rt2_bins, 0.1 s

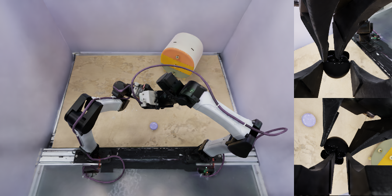R 216 -60 247, 29 45 -84, 92 10 37, 21. L 218 -48 230, -41 -91 10, -89 38 -25, 49. Camera -156 15 951, 49 -1 -87, 0 -100 1

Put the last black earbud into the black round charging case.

0 126 126 132 128 128 128 169 128 128 128 128 128 128 239
